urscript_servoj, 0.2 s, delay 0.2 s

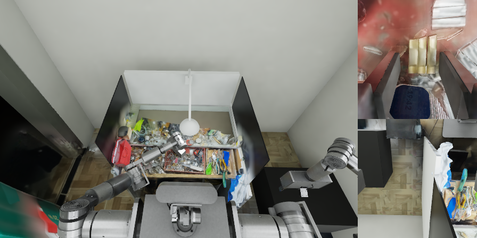R joints 83 27 -48 -120 130 101 -135, 183 -492 311, 2 0 -100, -1 100 0, 80. L joints -130 -109 149 -59 -19 92 -14, 549 57 -53, 13 1 -99, -70 -71 -10, 28. Camera -96 13 1143, 63 2 -77, 3 -100 0
servoj([1.4462, 0.4725, -0.8440, -2.0896, 2.2617, 1.7675, -2.3574]) # right
rq_move(0) # right
servoj([-2.2764, -1.8944, 2.6033, -1.0220, -0.3337, 1.6011, -0.2487]) # left
rq_move(166) # left

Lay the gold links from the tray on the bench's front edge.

servoj([1.4486, 0.4682, -0.8466, -2.0966, 2.2592, 1.7668, -2.3545]) # right
rq_move(2) # right
servoj([-2.2784, -1.8943, 2.6090, -1.0173, -0.3385, 1.5926, -0.2191]) # left
rq_move(171) # left
